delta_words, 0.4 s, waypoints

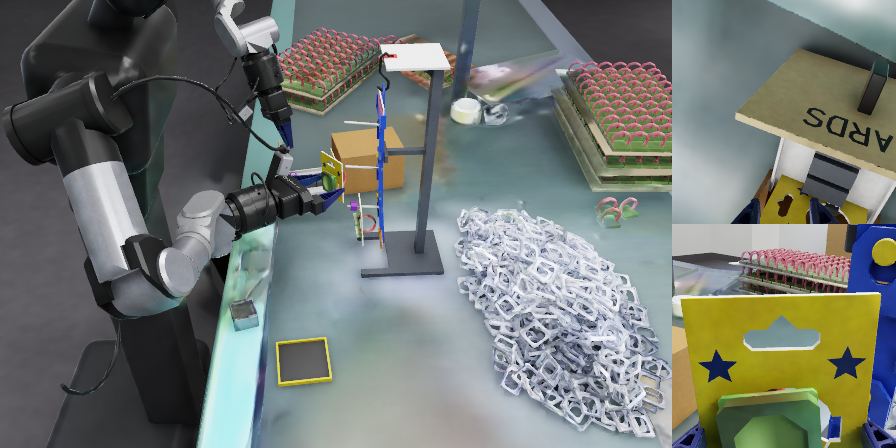R -18 744 1058, 81 1 59, 59 -7 -80, 73. L -131 806 1321, 24 94 -25, -40 32 86, 26. Camera 962, -1 63 78, 100 1 0

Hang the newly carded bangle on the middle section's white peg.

R right 6 up 5 near 7 tipaway 3 cw 3 tipleft 3 close 13 L right 12 down 41 away 32 tipaway 6 cw 9 tipleft 12 close 1
